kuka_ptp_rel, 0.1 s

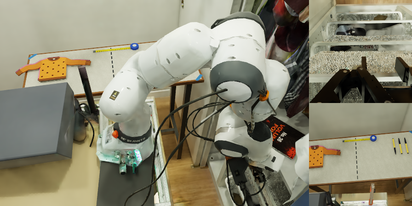R joints -26 40 12 -144 2 197 -25, -83 -465 -81, 4 -25 -97, 99 11 1, 50. Camera -564 -47 932, 65 -2 -76, -3 -100 0

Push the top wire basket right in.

PTP_REL {A1 -0.07, A2 0.25, A3 0.08, A4 0.36, A5 -0.31, A6 0.11, A7 -0.07}
